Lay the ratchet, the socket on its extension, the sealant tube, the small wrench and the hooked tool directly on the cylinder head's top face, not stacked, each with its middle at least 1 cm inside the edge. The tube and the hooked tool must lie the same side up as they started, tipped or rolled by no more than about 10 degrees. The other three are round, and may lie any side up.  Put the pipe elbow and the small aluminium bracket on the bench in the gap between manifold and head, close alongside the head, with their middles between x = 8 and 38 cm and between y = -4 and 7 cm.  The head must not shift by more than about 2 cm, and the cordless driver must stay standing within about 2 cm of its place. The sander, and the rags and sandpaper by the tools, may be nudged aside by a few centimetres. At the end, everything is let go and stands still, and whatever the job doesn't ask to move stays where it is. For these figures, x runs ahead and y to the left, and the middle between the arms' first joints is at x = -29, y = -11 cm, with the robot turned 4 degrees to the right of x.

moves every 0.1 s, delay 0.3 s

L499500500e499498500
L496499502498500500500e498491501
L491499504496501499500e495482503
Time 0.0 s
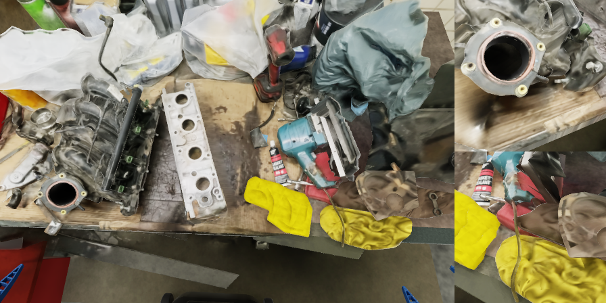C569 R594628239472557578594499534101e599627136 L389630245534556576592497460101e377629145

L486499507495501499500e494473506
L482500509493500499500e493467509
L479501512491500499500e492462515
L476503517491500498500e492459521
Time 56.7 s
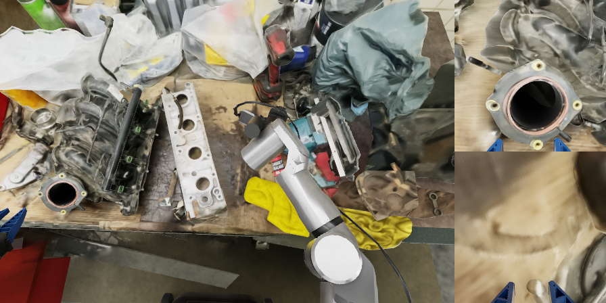C569 R540684351522576561529435570022e547622247 L395623266498570571600499503030e368606170

R511501500
R513501500
R513501500
R513501500
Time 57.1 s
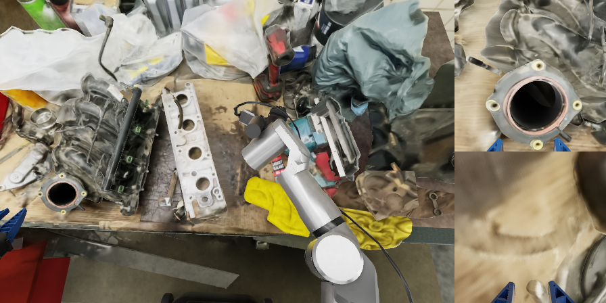C569 R540684351521576562529435570022e548622247 L395623266498570571600499503030e368606170

R513501500
R513501500
R513500500
R513500500
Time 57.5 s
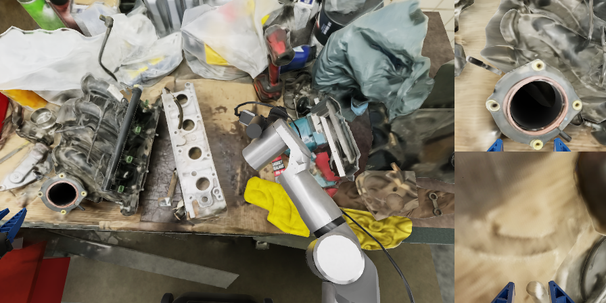C569 R540684351520576562529435571022e548622247 L395623266498570571600499503030e368606170

R513501500
R513501500
R513501499
R515501499
R516501500
R518501500
R519501500500503498500
R521501500500503498500
R522501499500503498500
R523501499500503498500
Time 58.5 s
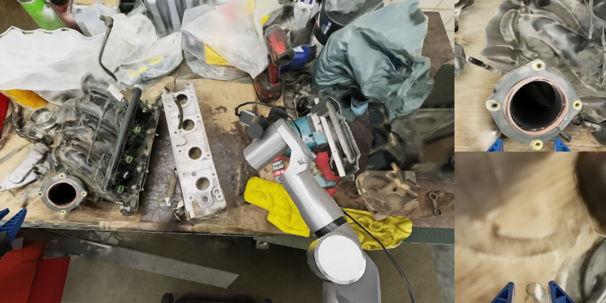C569 R540684351519576562528435571022e549622247 L395623266498570571600499503030e368606170

R525501499500503497500
R526501499500503497500
R528501499499503497500
R529502500499504496500
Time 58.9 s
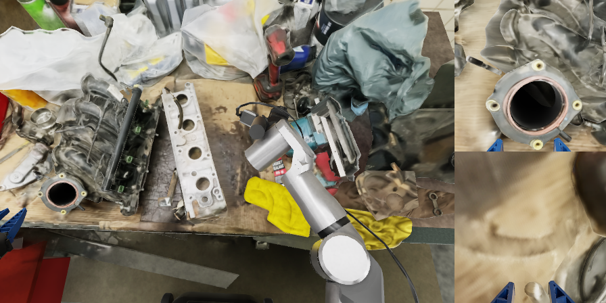C569 R540684351518576563529435570022e550621247 L395623266498570571600499503030e368606170

R528502499499504497500
R526502499499504497500
R524502498499504497500
R524502498499504497500
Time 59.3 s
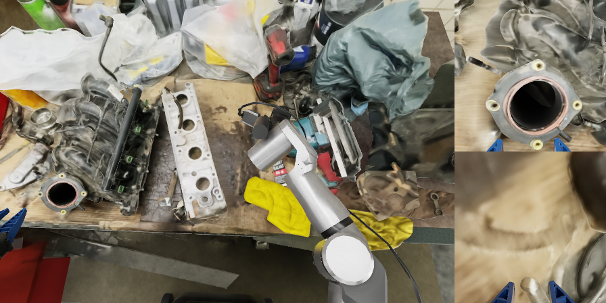C569 R542683352518576563528435570022e551621247 L395623266498570571600499503030e368606170

R523502499499504497500
R523502499499504496500
R523502498499504496500
R522502498499503497500
